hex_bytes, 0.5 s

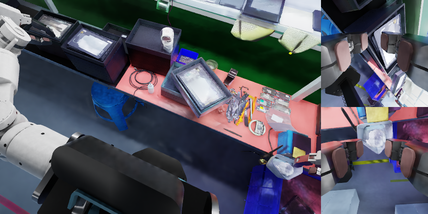R 692 853 44, 0 100 0, 85 0 -53, 58. L -628 729 739, 54 78 30, 64 -62 45, 40. Camera 1025, 0 92 39, 100 0 0

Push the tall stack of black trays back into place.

8008008008008008006C79E76BEB016099DD390B39
